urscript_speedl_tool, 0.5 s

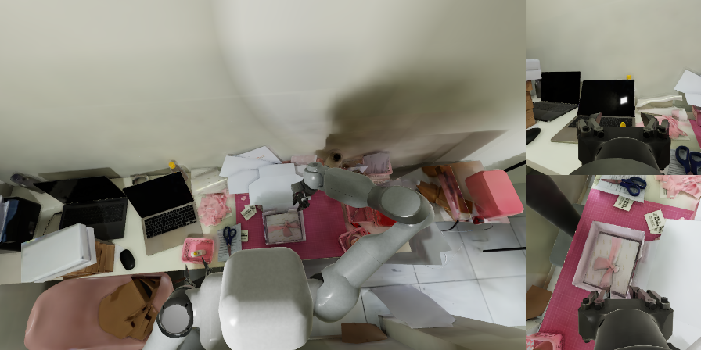R 145 1171 311, -15 97 -18, -40 10 91, 36. L -336 1194 58, -43 10 90, 90 3 43, 78. Camera 1364, -1 92 38, 100 1 0

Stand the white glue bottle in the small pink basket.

speedl(in_tool([0.000, 0.000, 0.000, 0.00, 0.00, 0.00]), a=5) # right
rq_move(152) # right
speedl(in_tool([-0.001, 0.001, 0.002, 0.00, 0.00, 0.00]), a=5) # left
rq_move(32) # left
